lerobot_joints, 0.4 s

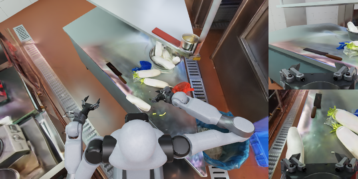R joints -150 -12 108 128 87 -35 3, 444 -130 129, 51 50 -70, 71 -71 1, 90. L joints 101 -62 -72 -136 -40 35 21, 413 320 183, 92 -26 -30, -28 -96 0, 90. Camera -135 -1 1221, 50 1 -86, -2 -100 -3
{"right_j1.pos": -149.7, "right_j2.pos": -12.4, "right_j3.pos": 107.7, "right_j4.pos": 127.9, "right_j5.pos": 87.3, "right_j6.pos": -35.4, "right_j7.pos": 3.1, "right_grip.pos": 100, "left_j1.pos": 100.7, "left_j2.pos": -61.6, "left_j3.pos": -71.6, "left_j4.pos": -136.1, "left_j5.pos": -39.8, "left_j6.pos": 35.0, "left_j7.pos": 21.1, "left_grip.pos": 100}

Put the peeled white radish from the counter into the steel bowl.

{"right_j1.pos": -146.1, "right_j2.pos": -21.4, "right_j3.pos": 101.4, "right_j4.pos": 129.4, "right_j5.pos": 92.5, "right_j6.pos": -34.2, "right_j7.pos": 10.8, "right_grip.pos": 100, "left_j1.pos": 100.7, "left_j2.pos": -61.6, "left_j3.pos": -71.6, "left_j4.pos": -136.1, "left_j5.pos": -39.8, "left_j6.pos": 35.0, "left_j7.pos": 21.1, "left_grip.pos": 100}
